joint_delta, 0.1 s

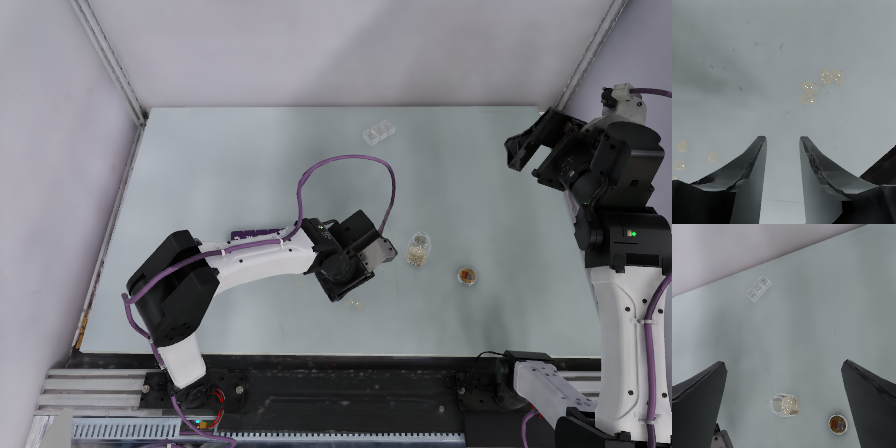R joints -3 57 78 -40 -6 21, 303 -293 382, 95 5 -32, -8 -92 -37, 85. L joints -55 101 67 -39 1 6, 199 25 53, 15 -25 -96, -87 -49 -1, 24. Camera -177 14 963, 51 2 -86, 1 -100 -1

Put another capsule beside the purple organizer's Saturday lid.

L468544529509519543501
